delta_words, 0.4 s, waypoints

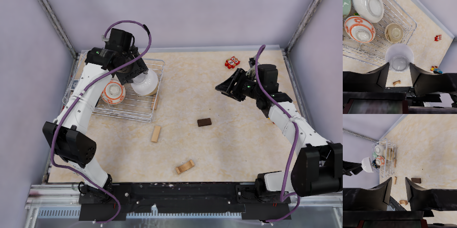R 177 756 527, -56 47 68, 67 75 4, 40. L -150 696 556, 10 81 58, 87 -36 34, 60. Camera 957, -3 88 48, 100 3 0

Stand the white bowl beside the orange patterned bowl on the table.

R left 46 up 44 away 16 tipnear 4 ccw 10 tipleft 12 close 1 L right 38 up 37 away 15 tipaway 12 tipright 20 close 40
